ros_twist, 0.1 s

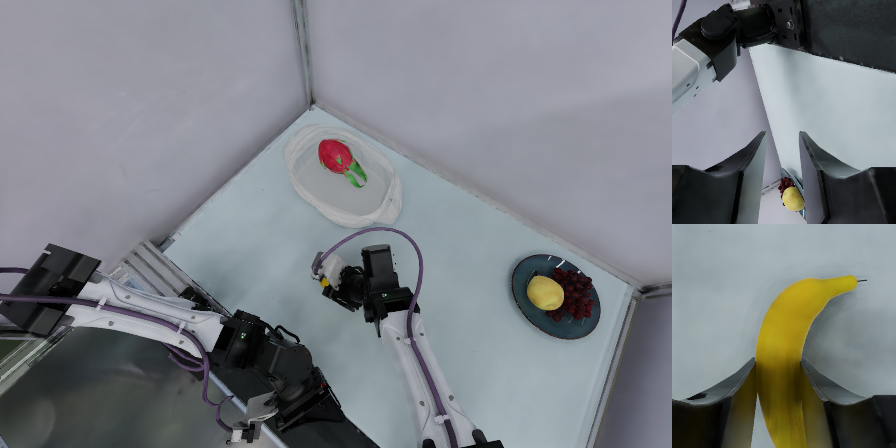R 261 78 52, -16 67 -72, 97 24 1, 32. L 58 -63 131, -30 -81 -50, 17 47 -87, 28. Camera 149 1 751, 33 25 -91, 60 -80 0

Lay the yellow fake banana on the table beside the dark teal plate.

right_twist: {linear: {x: 0.001, y: 0.003, z: -0.004}, angular: {x: -0.02, y: 0.02, z: 0.01}}
right_gripper: {position: 0.000}
left_twist: {linear: {x: 0.000, y: 0.000, z: 0.000}, angular: {x: 0.00, y: 0.00, z: 0.00}}
left_gripper: {position: 0.028}
